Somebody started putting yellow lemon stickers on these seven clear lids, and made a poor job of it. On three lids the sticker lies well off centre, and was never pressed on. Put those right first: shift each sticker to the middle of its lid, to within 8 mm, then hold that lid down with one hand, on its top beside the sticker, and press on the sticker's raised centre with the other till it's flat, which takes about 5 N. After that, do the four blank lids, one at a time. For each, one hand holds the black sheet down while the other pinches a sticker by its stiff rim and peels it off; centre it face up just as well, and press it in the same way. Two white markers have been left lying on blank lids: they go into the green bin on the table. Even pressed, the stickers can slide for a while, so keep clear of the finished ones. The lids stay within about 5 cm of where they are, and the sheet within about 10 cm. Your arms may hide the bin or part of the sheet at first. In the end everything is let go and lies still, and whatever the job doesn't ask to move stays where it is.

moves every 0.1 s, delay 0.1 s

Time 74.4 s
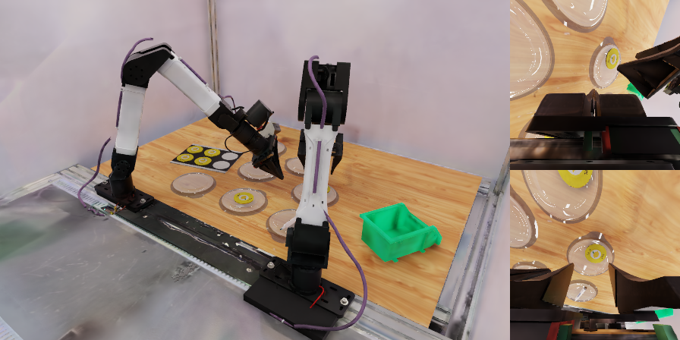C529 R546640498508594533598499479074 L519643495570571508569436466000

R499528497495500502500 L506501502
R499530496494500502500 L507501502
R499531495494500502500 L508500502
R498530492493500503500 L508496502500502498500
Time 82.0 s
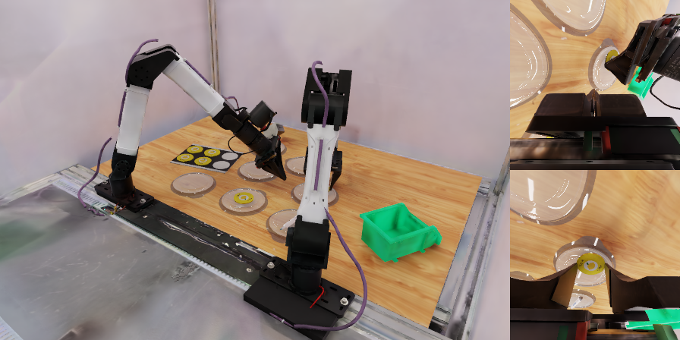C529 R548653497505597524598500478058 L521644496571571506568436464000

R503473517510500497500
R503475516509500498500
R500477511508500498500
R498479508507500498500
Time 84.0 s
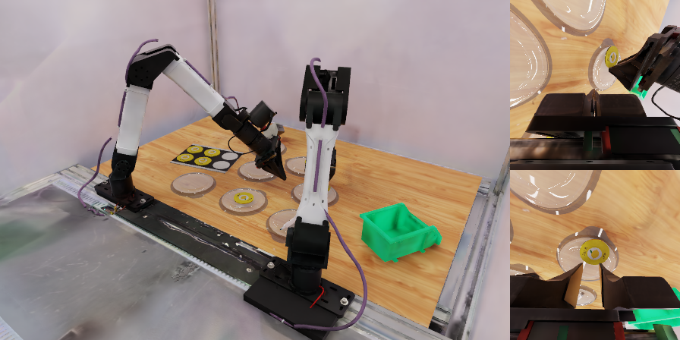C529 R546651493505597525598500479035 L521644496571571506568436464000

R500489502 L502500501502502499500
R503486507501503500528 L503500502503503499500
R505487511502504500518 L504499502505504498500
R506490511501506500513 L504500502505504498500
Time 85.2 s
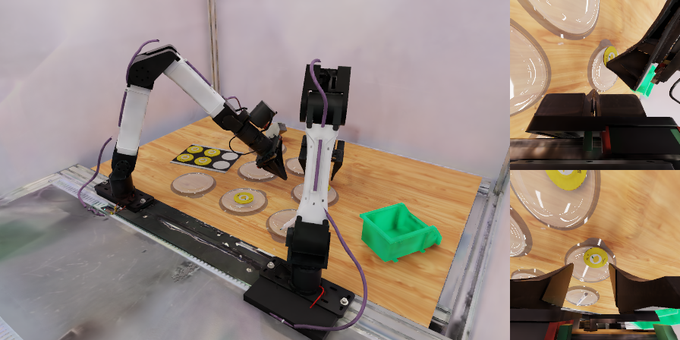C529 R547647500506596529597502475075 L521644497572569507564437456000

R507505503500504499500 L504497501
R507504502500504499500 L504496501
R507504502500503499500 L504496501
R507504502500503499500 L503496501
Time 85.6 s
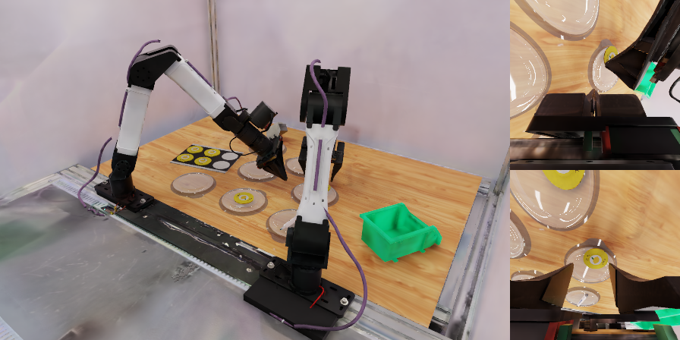C529 R547647500506596528597502474075 L522645497572569507564437455000

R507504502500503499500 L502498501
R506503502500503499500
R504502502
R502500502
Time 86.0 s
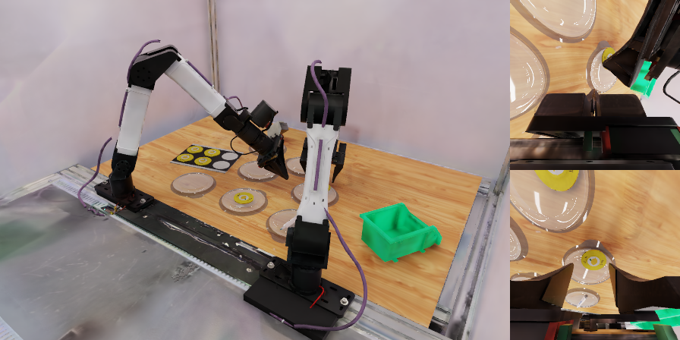C529 R548648500507596528596501472075 L523644497573568507563437455000

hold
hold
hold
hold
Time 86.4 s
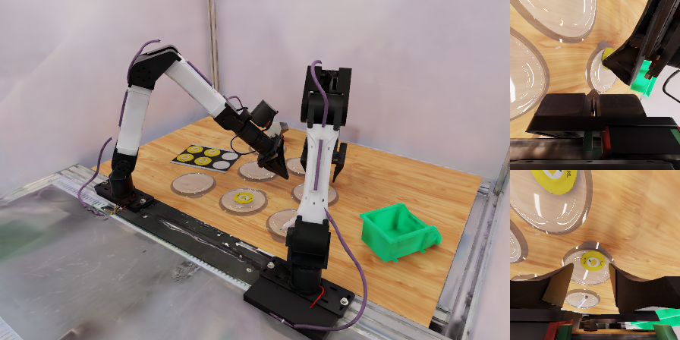C529 R549648501508596528596501471075 L523644497573568507563437455000

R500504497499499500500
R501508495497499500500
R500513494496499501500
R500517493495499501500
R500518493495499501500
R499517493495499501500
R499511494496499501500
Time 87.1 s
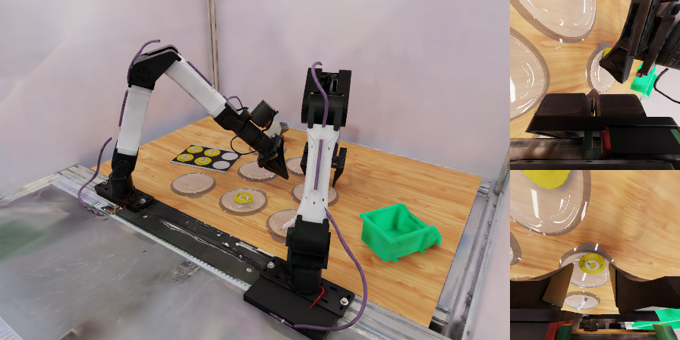C529 R549652500507597525596500471075 L523644497573568507563437455000

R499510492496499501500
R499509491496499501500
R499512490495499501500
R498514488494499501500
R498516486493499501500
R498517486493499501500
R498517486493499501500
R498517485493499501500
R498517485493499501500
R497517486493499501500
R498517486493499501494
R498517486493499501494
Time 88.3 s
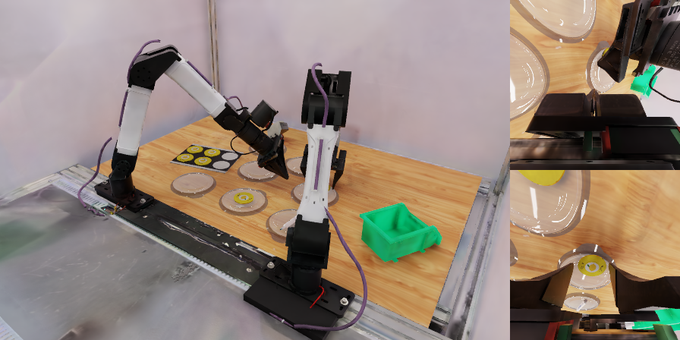C529 R549654500507597524596500471075 L523644497573568507563437455000

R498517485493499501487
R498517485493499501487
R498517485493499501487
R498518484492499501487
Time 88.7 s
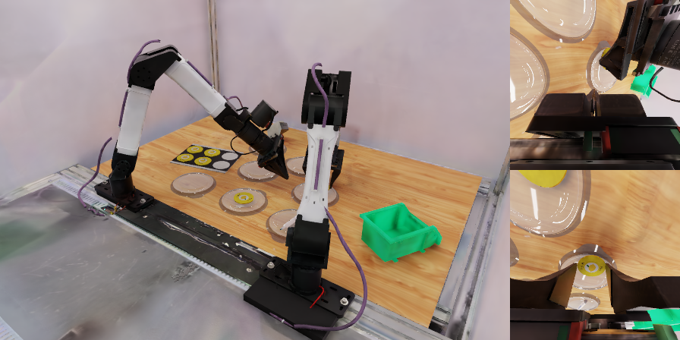C529 R549654500507597524596501471060 L523644497573568507563437455000

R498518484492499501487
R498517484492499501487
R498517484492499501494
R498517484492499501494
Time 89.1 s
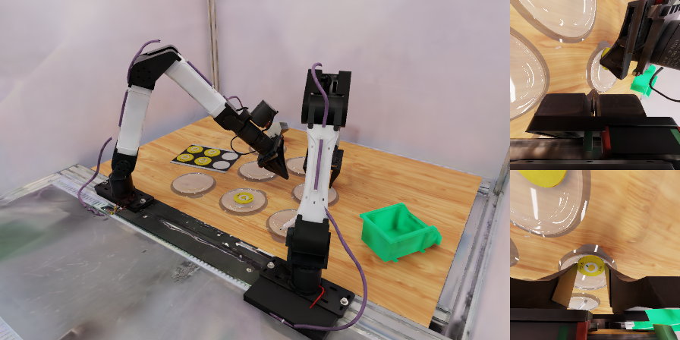C529 R549654500507597524596501471058 L523644497573568507563437455000

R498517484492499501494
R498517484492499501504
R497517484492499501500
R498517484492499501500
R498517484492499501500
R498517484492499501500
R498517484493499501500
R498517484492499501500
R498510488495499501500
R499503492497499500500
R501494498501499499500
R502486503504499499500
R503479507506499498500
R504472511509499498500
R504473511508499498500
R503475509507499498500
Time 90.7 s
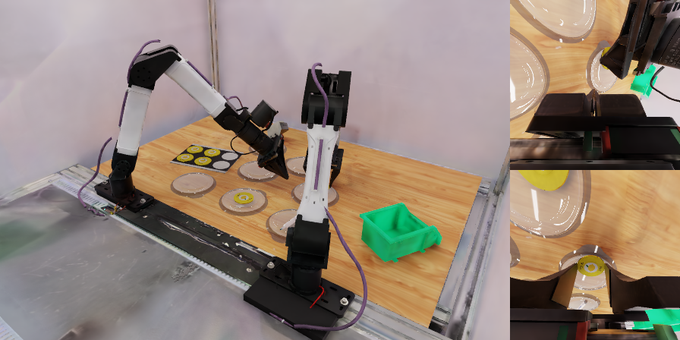C529 R549653501507596525596501471058 L523644497573568507563437455000

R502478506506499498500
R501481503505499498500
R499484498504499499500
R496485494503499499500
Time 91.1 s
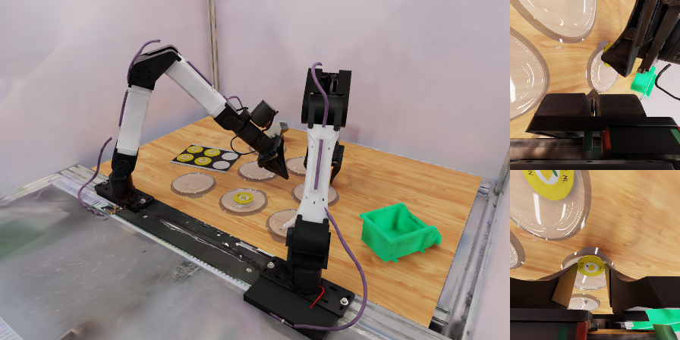C529 R549651503508596528596501470058 L523644497573568507563437455000

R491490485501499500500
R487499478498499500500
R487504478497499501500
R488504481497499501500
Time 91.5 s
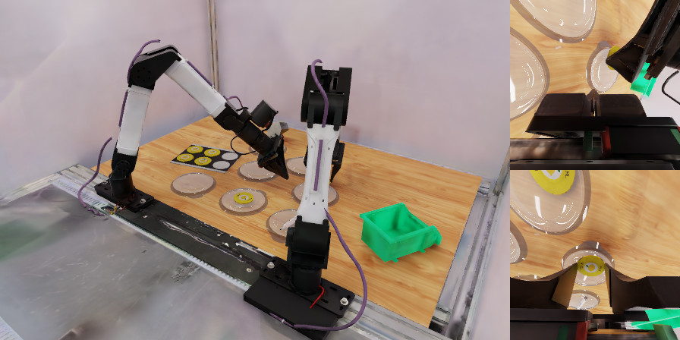C529 R549649499508595529595500470058 L523644497573568507563437455000

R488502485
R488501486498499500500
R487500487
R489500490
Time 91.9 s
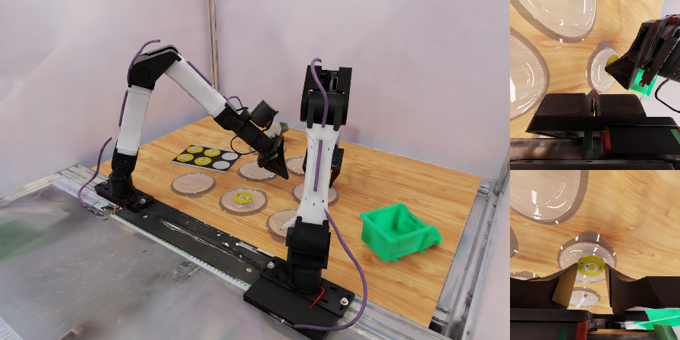C529 R547651495508596526595500470058 L523644497573568507563437455000

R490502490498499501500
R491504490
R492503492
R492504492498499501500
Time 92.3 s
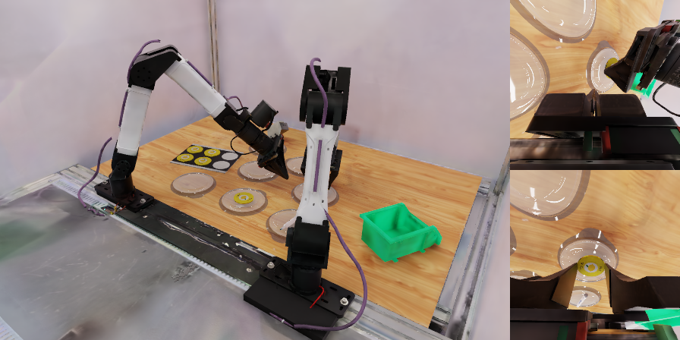C529 R546651494508596525595500470058 L523644497573568507563437455000

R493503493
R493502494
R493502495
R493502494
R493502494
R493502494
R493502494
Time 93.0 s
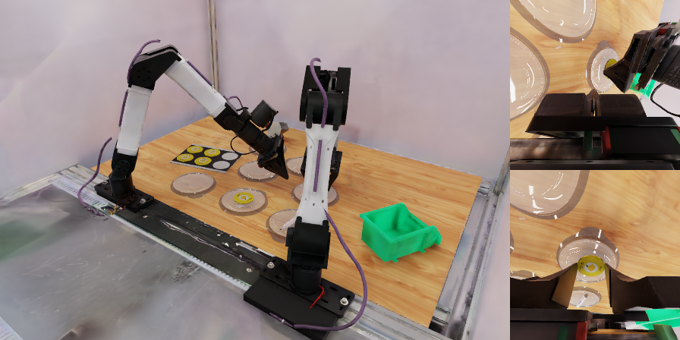C529 R546652493508597525595500470058 L523644497573568507563437455000

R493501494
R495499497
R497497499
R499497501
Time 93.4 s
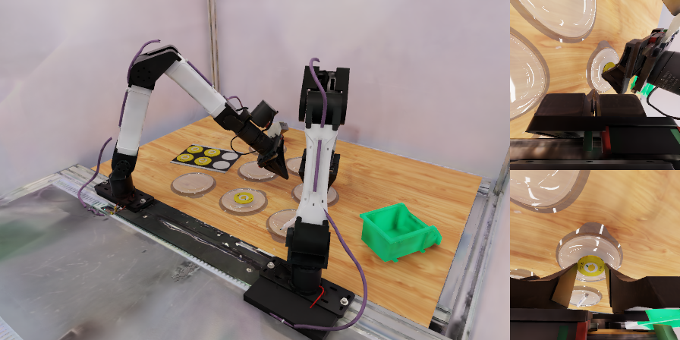C529 R544653492507597523596500471058 L523644497573568507563437455000

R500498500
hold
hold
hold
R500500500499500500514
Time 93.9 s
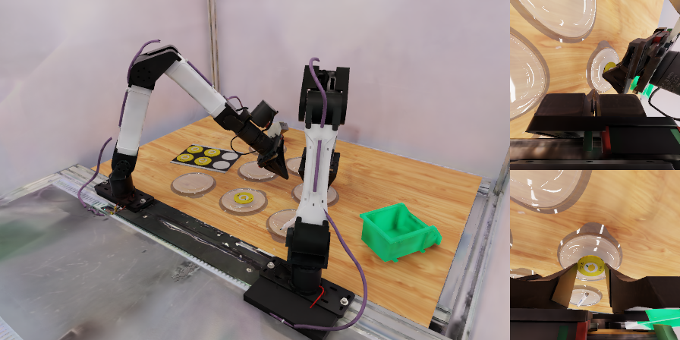C529 R544652492507597524596500471058 L523644497573568507563437455000

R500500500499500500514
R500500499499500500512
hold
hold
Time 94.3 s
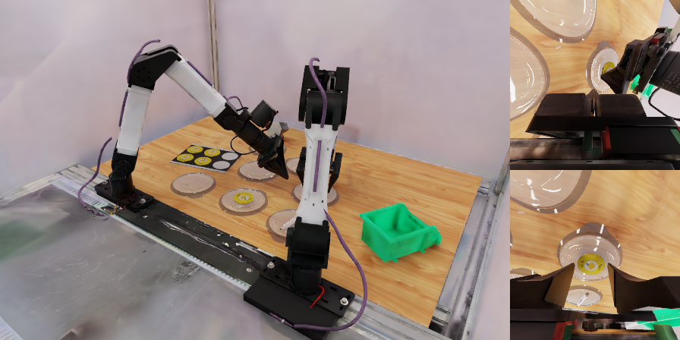C529 R544652492507597524596500471071 L523644497573568507563437455000

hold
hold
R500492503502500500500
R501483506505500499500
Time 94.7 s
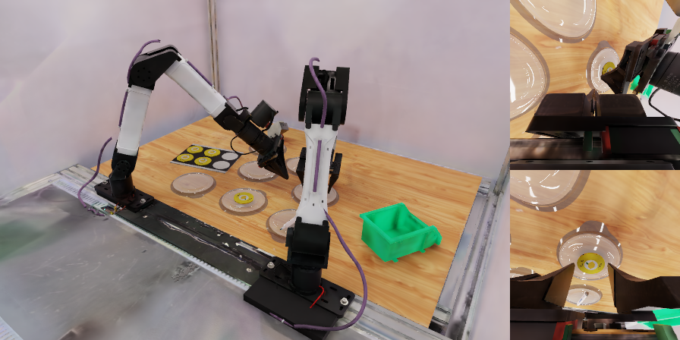C529 R544652491507597523596500471071 L523644497573568507563437455000

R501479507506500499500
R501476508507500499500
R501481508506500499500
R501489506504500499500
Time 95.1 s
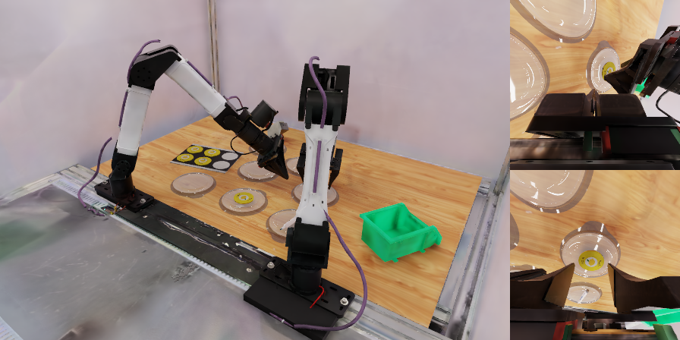C529 R544648492508596526596500471071 L523644497573568507563437455000

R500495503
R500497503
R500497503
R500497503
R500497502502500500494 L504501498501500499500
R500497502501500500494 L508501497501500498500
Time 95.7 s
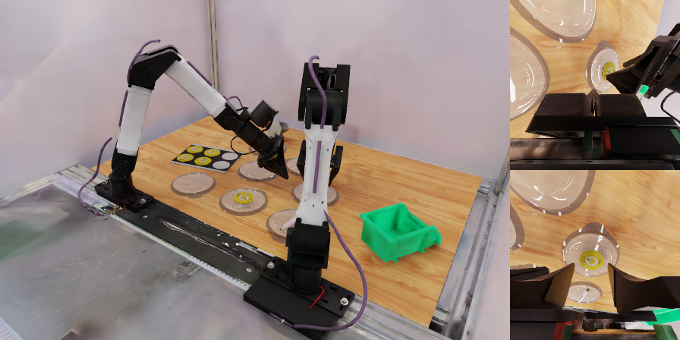C529 R544647493508596528596500471070 L523644497573568507563437455000

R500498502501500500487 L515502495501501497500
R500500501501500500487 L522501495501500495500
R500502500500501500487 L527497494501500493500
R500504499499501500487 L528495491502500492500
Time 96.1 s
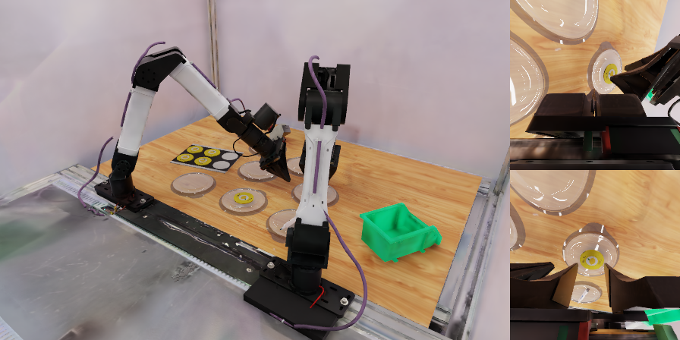C529 R544647493508596528596500471055 L525647497572569506563437455000

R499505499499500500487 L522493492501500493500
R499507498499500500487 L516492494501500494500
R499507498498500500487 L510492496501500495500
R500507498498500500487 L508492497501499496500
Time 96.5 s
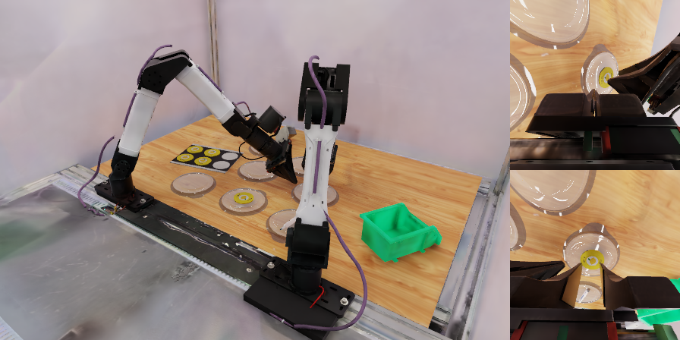C529 R544647493508596528596501470037 L529647496574566506561436454000

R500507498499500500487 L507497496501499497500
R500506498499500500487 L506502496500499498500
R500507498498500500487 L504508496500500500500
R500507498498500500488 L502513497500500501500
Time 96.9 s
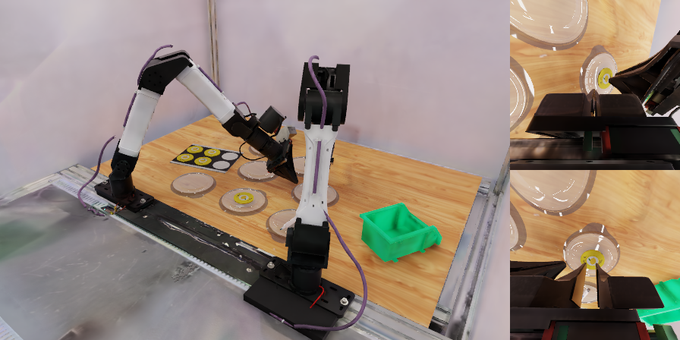C529 R544647493508596528596501470019 L530647496575566507561435454000

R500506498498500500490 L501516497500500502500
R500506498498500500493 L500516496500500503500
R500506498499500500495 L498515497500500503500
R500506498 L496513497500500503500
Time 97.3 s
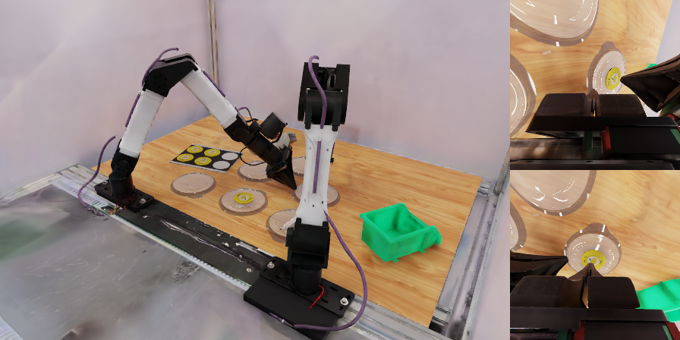C529 R544647493508596528596501470001 L529653496572569506563437454000

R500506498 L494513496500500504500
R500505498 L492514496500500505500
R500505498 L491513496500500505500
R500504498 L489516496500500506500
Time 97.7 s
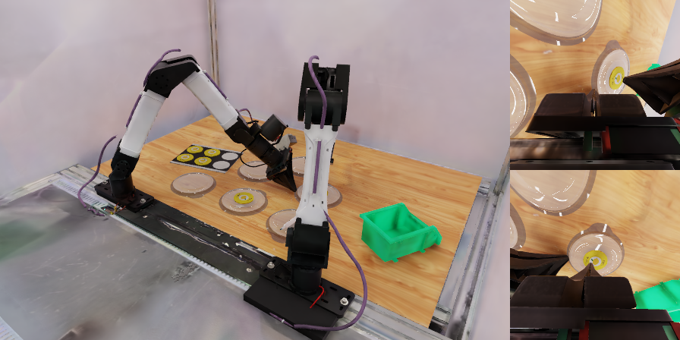C529 R544647493508596528596501470000 L529654496572569506564438455000

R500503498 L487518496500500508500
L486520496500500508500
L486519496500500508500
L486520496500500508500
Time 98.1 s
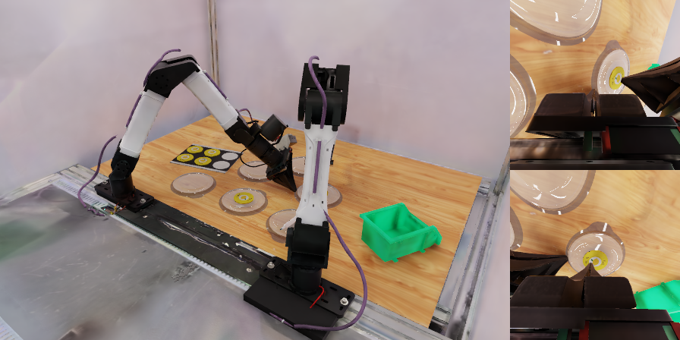C529 R544648493508596527596500470000 L529654496572569506564438455000

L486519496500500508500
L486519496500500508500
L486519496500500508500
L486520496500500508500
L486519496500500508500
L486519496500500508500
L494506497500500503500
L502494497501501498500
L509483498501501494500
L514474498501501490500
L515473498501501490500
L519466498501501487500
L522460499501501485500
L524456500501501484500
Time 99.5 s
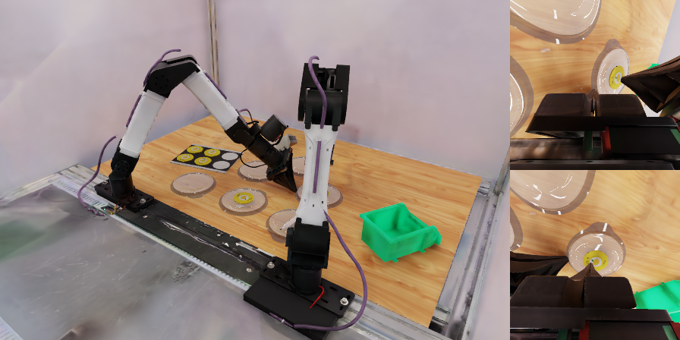C529 R544648493508596527596500470000 L529654495572569506564438455000

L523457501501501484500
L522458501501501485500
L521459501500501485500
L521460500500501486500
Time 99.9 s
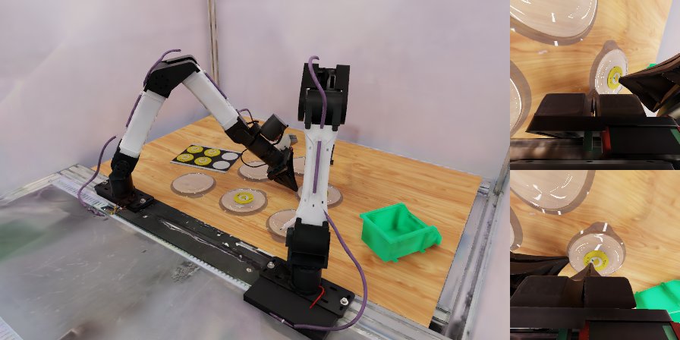C529 R544648493508596527596500470000 L530653495573568506563437455000

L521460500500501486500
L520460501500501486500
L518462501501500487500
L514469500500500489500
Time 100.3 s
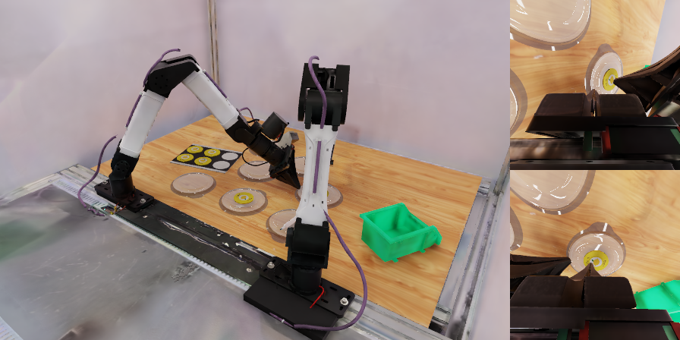C529 R544648493508596527596500470000 L532650495576565507560434454000

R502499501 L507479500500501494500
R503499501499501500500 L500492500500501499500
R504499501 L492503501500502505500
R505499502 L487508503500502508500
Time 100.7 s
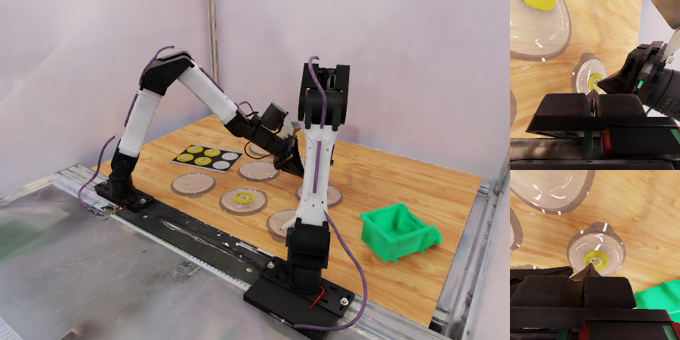C529 R544648493508596527596500470000 L536642496581558507554429454000

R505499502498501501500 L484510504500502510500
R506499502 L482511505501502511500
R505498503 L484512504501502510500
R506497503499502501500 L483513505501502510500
